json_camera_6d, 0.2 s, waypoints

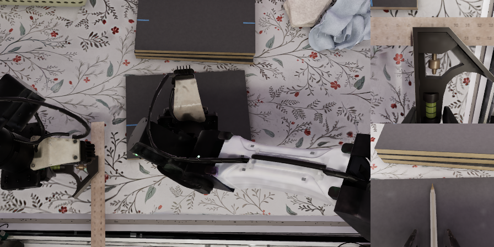R 1 -28 872, -4 -51 86, 100 -5 2, 28. L -236 73 807, 24 27 93, 6 96 -29, 26. Camera 875, -1 -30 -95
{"right": {"position": [0.001, -0.028, 0.872], "rotation": [-0.036, -0.859, -0.510, 0.998, -0.053, 0.017], "gripper": 0.028}, "left": {"position": [-0.236, 0.073, 0.807], "rotation": [0.969, -0.121, -0.214, 0.056, 0.956, -0.287], "gripper": 0.026}}

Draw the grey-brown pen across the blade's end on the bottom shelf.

{"right": {"position": [0.003, -0.027, 0.873], "rotation": [-0.044, -0.863, -0.504, 0.998, -0.056, 0.010], "gripper": 0.028}, "left": {"position": [-0.234, 0.073, 0.807], "rotation": [0.967, -0.125, -0.221, 0.059, 0.956, -0.287], "gripper": 0.000}}
